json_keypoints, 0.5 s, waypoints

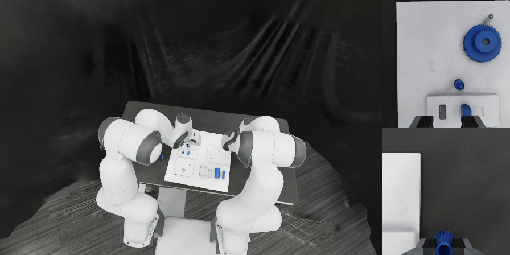R 443 -283 67, 0 -2 -100, -8 -100 2, 14. L 420 60 93, 1 -1 -100, -10 -99 1, 24. Camera -155 -14 1215, 53 3 -85, 10 -100 2
{"right": {"points": [443.3, -281.1, 186.5, 444.1, -266.3, 66.2, 441.6, -300.3, 66.8]}, "left": {"points": [418.3, 61.5, 212.9, 417.3, 38.5, 93.1, 421.9, 82.3, 92.7]}}

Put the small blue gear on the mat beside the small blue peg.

{"right": {"points": [388.7, -376.2, 161.5, 389.8, -366.2, 41.4, 388.0, -386.9, 41.5]}, "left": {"points": [439.1, 39.8, 179.7, 436.8, 17.5, 59.8, 440.6, 61.3, 59.6]}}
